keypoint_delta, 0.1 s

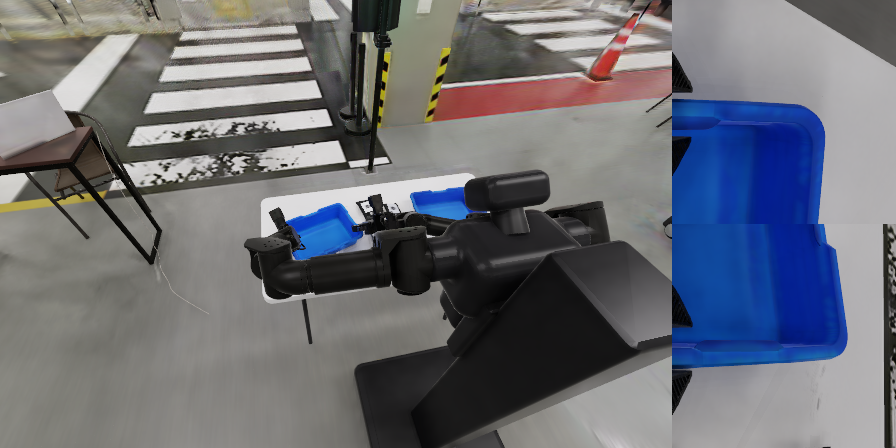R 92 984 857, -44 70 57, 87 18 45, 28. L -203 993 776, -16 81 56, 88 -14 46, 28. Camera 1059, 0 75 67, 100 0 0

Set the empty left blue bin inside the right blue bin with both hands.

R499502501524504513478494489 L498502502477503488523495512
